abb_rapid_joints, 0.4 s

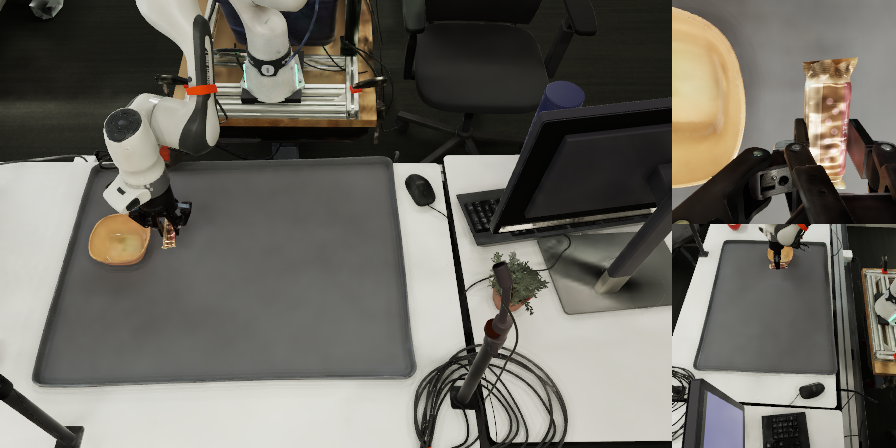R joints -24 25 5 -119 -4 143 -20, 550 -193 77, -3 1 -100, -8 100 1, 28. Camera 1310 198 1160, -58 0 -81, -1 100 0
MoveAbsJ [-24.5,25.0,5.1,-119.1,-3.6,143.2,-20.1], vmax, fine, tool0;
g_MoveTo 27.6;

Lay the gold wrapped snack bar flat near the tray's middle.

MoveAbsJ [-15.7,25.0,5.2,-125.5,-4.5,150.6,-7.3], vmax, fine, tool0;
g_MoveTo 0.2;
